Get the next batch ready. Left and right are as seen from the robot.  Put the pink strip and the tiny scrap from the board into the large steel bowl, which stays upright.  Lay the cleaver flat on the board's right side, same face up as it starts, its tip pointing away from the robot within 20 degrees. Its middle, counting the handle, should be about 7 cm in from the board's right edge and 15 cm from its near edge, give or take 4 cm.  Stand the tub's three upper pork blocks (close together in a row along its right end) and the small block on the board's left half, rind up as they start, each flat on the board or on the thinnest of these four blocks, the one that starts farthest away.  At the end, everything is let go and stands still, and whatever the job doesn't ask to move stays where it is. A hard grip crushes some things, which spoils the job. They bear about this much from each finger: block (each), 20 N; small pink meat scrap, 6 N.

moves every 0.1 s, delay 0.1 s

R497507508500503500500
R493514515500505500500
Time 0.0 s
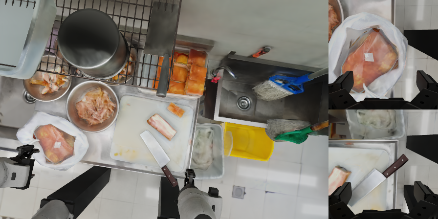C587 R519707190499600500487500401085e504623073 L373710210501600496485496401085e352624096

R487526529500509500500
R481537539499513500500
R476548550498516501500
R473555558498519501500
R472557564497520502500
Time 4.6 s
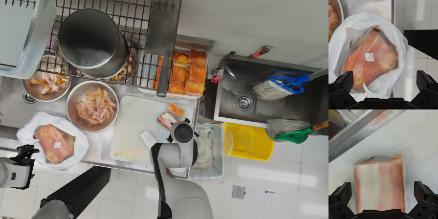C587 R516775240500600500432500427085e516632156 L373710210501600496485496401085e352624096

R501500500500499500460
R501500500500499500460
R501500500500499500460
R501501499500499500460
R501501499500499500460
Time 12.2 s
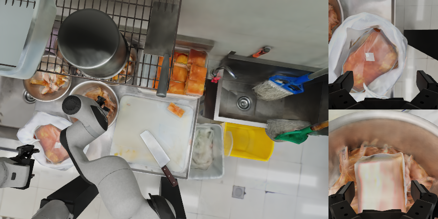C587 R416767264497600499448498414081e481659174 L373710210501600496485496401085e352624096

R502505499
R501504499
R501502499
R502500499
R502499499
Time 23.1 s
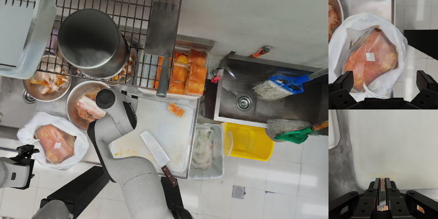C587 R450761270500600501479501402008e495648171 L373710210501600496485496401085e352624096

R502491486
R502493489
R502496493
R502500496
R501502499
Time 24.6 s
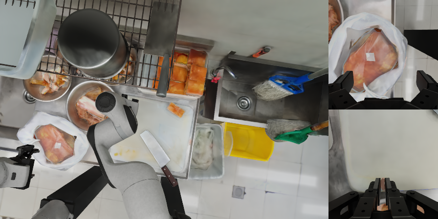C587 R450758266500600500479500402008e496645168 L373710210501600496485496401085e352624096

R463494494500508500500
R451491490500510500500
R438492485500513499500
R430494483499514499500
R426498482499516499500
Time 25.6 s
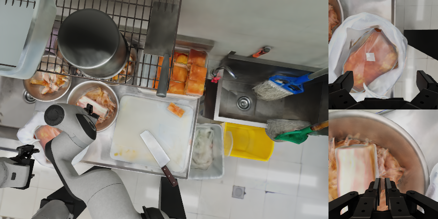C587 R406755255498600500452499412008e479651167 L373710210501600496485496401085e352624096

R481533502500507497500
R493539505500505497500
R500535507500503498500
R501529508
R499517509502502499500
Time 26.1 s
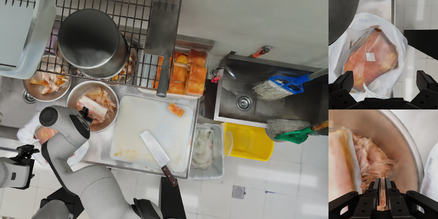C587 R400767253499600498446498416008e473659170 L373710210501600496485496401085e352624096

R498507508503501499500
R497501507503501499500
R498500506503501499500
R499501505503501499500
R499501505503501499500
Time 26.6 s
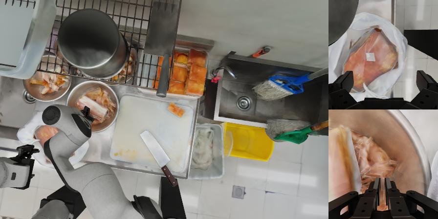C587 R400769254499600497446498416008e472662171 L373710210501600496485496401085e352624096

R499501505
R499501504
R500501503
R501501502
R501501502
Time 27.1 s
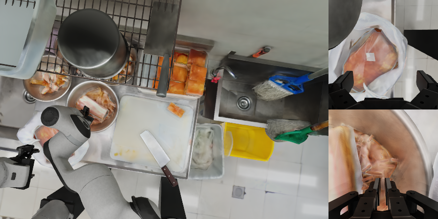C587 R399769254500600500445500416008e471662170 L373710210501600496485496401085e352624096

hold
hold
hold
R501500500500499500512
R501500500500499500512
R501500500500500500509
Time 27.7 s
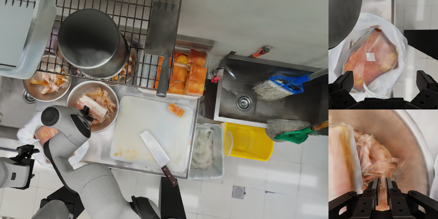C587 R399769255500600500445500416019e471662170 L373710210501600496485496401085e352624096

R502501500
R502501500
R502501500
R502501500
R502500500
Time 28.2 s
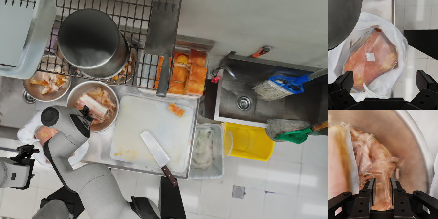C587 R399770255500600500445500416020e471662170 L373710210501600496485496401085e352624096

R502500500
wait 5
R500488499
R500477499
R503460499
R507446498
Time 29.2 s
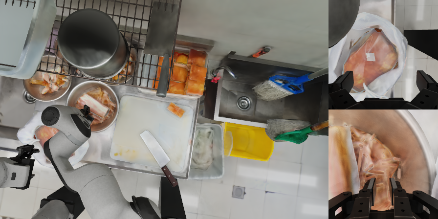C587 R399768256500600501445500417020e472661170 L373710210501600496485496401085e352624096

R528449497
R547459496499499499500
R568475493498498499500
R582487490498498499500
R587492490498497500540
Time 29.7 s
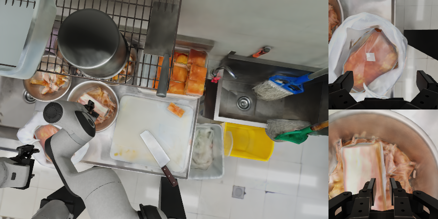C587 R412755261501600503444503417020e478652167 L373710210501600496485496401085e352624096

R587493489499497500540
R585492488500498501539
R583491488500498501531
R581490488500498502522
R580490488500498502514
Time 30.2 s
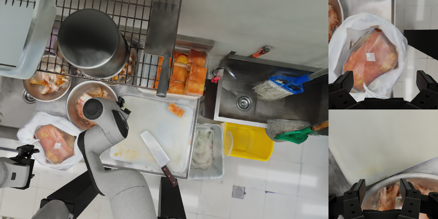C587 R446756264503600504445505417052e492642165 L373710210501600496485496401085e352624096

R580490490500499502505
R579490491
R578491493502499502500
R577491494503499503500
R574492494505499502500
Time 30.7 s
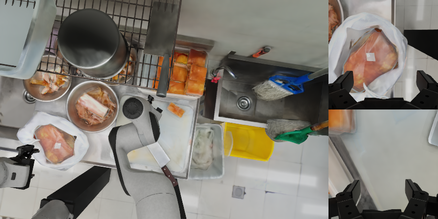C587 R480755265504600505445507417062e503636161 L373710210501600496485496401085e352624096

R573492495506499502500
R562492494504499502500
R553492494501498503500
R536492494498498503500
R523492495496498504500
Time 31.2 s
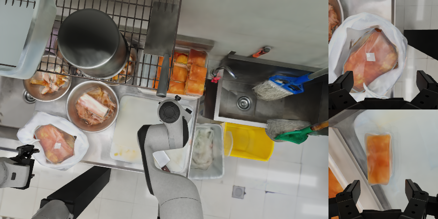C587 R510754267504599510445511417062e511633158 L373710210501600496485496401085e352624096

R508493495496499503500
R498493495496499503500
R493493496497499503500
R491494496497499503500
R491494496497499503500
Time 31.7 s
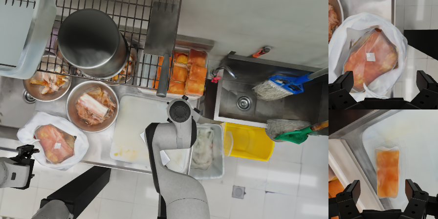C587 R514754266504600509445510417062e513633158 L373710210501600496485496401085e352624096

R491494496497499503500
R493494497498499502500
R496495498
R499496498
R501498498
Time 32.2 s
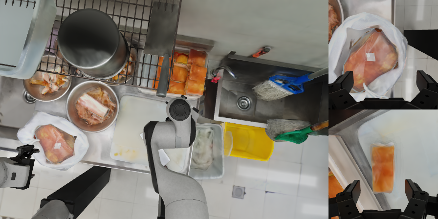C587 R512752266501600507446506416062e512633158 L373710210501600496485496401085e352624096

R502500499
R502501499
hold
hold
hold
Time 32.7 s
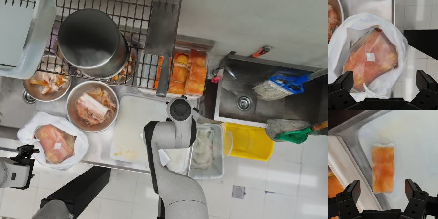C587 R512752265501600506446506416062e512633157 L373710210501600496485496401085e352624096

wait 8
R502509501501501500500
R504518502501502500500
R504529502499503501500
R504538504498503501500
R502539506497503501500
R500537509497502501500
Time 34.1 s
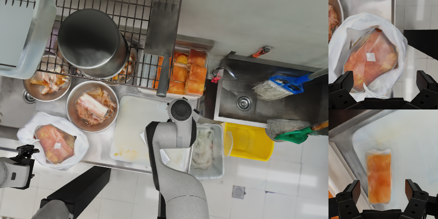C587 R514759263501600503445504417062e513635159 L373710210501600496485496401085e352624096

R499528512497502501500
R498520514
R498513513
R497510510
R497507509500501501480
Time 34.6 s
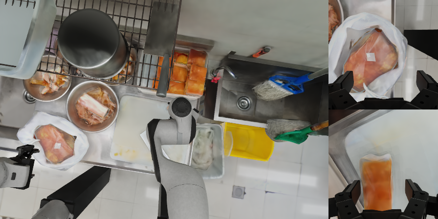C587 R514767263501600500444501417062e513639164 L373710210501600496485496401085e352624096

R497504509500501501480
R498503509500502501483
R498503508500501501492
R498505507
R498504506
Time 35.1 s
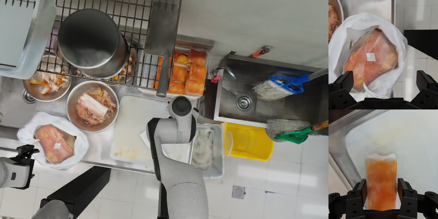C587 R514767264501600500444501417042e513640165 L373710210501600496485496401085e352624096

R498504505
R498504503
R498504501
R499503500
R499503499
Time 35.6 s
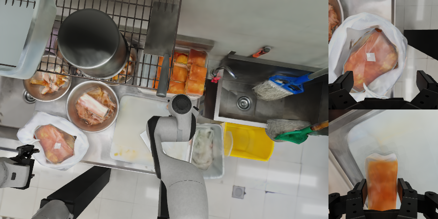C587 R514767266500600500444500417042e513641166 L373710210501600496485496401085e352624096

R498492498
R498482496502501500500
R495472490
R492462484503501500500
R492460481503501499500
R493459477503501499500
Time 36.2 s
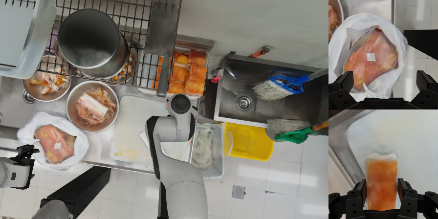C587 R512765266500600501444501417042e513640165 L373710210501600496485496401085e352624096

R496466478
R499474480
R501480482
R503484485
R503484486
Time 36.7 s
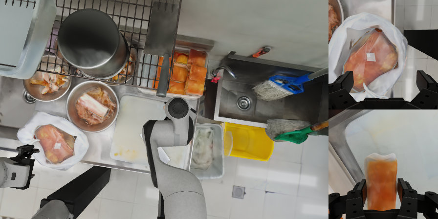C587 R510760264500600503443502418042e512636161 L373710210501600496485496401085e352624096

R503484489
R503486492
R503489495
R502495498
R502499500
